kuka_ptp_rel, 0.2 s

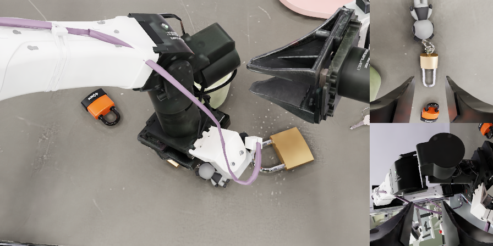R joints 24 51 37 -2 -40 79, 203 -71 278, 41 89 -22, -11 -19 -97, 41. L joints -52 105 72 -52 13 69, 206 37 59, -13 -21 -97, -85 52 0, 45. Camera -114 -10 728, 48 5 -88, 8 -100 -1

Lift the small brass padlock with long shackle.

R: GRIP(40.2)
L: PTP_REL {A1 -0.24, A2 1.04, A3 -1.06, A4 2.11, A5 0.02, A6 0.18}
L: GRIP(44.7)
